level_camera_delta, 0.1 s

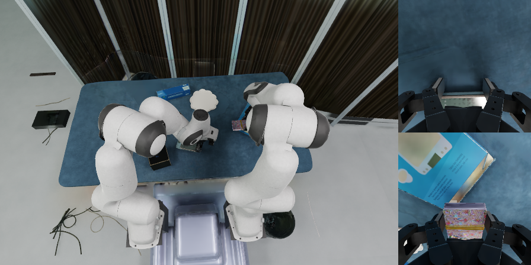R 247 1092 624, -42 91 -2, 7 0 -100, 55. L -5 1164 526, -1 100 0, -26 0 -96, 57. Camera 1181, -1 89 46, 100 1 0

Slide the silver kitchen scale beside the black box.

R500500500500500500460 L489500502500500500501
